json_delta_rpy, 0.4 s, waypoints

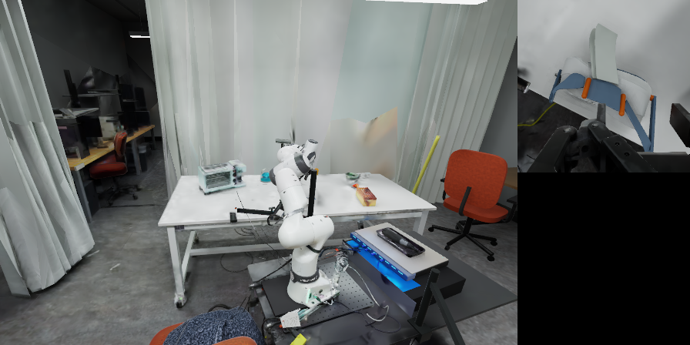R 347 715 259, 0 34 -94, 95 28 10, 64. Camera -458 -783 926, 28 90 -34, 95 -30 0

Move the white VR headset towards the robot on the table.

{"arm": {"position": {"x": -7.3, "y": -24.4, "z": 2.3}, "rotation": {"roll": -1.5, "pitch": -0.2, "yaw": 1.6}, "grip": 0.72}}
